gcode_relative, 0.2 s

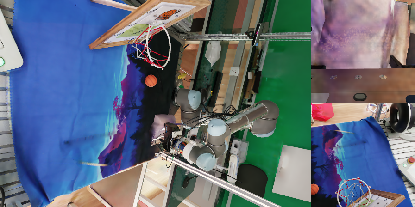R 126 226 39, -34 -4 -94, -12 99 0, 97. Camera 990 -37 579, -81 10 -58, -59 -18 79

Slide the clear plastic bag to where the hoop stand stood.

G91 G1 X-0.4 Y2.6 Z-0.1 A-0.1 B0.0 C3.0 S95.8
